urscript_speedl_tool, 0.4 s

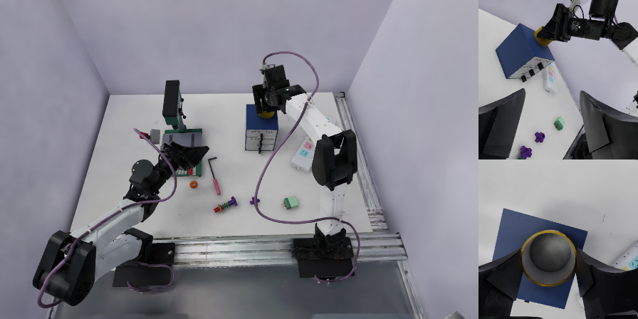R 112 770 693, -17 71 69, 97 -1 25, 64. L -122 709 457, 60 -10 79, 46 -76 -45, 76. Camera 954, 1 86 51, 100 -1 0

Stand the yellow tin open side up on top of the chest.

speedl(in_tool([-0.001, 0.003, 0.003, -0.01, 0.00, 0.00]), a=5) # right
rq_move(171) # right
speedl(in_tool([0.000, 0.000, 0.000, 0.00, 0.00, 0.00]), a=5) # left
rq_move(31) # left
